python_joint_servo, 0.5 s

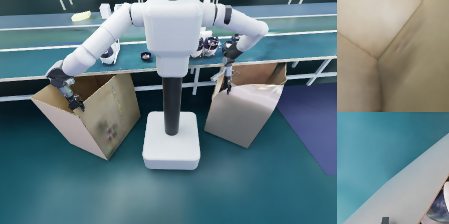R joints 40 61 -101 -72 -9 -1 55, 155 -447 -161, -38 -12 -92, 87 29 -40, 26. L joints 65 36 -45 -63 -11 32 -59, -144 621 -77, -6 -13 -99, 30 -95 11, 29. Camera -863 -5 748, 66 3 -75, 3 -100 -1
right.servo_j([0.695, 1.073, -1.764, -1.250, -0.164, -0.016, 0.957])
right.gripper.move(0.026)
left.servo_j([1.130, 0.629, -0.792, -1.099, -0.191, 0.561, -1.028])
left.gripper.move(0.029)

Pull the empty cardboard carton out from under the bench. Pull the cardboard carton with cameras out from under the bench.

right.servo_j([0.697, 1.074, -1.763, -1.253, -0.164, -0.016, 0.959])
right.gripper.move(0.016)
left.servo_j([1.137, 0.627, -0.797, -1.104, -0.189, 0.566, -1.025])
left.gripper.move(0.016)
